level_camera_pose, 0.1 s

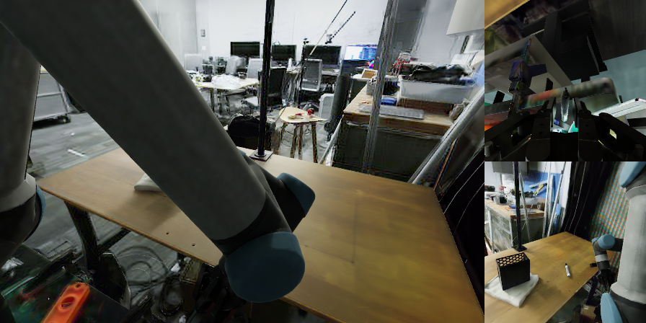R -69 437 241, -57 72 -39, 57 1 -82, 23. Camera 425, 1 44 90, 100 -1 0
R483609310443572461557501418023

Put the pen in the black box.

R483609310443572460557501418000
